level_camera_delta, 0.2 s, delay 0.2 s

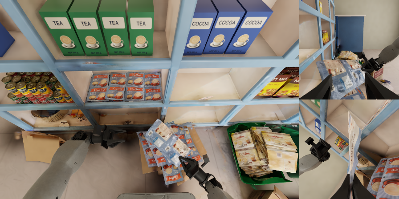R 180 823 177, -74 -20 64, 28 77 57, 3. L -116 682 246, 98 -18 0, 1 1 -100, 45. Base. Camera 833, 1 83 56, 100 -2 0

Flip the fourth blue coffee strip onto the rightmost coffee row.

R486449527536473477497 L500500500500500500502 B500500500
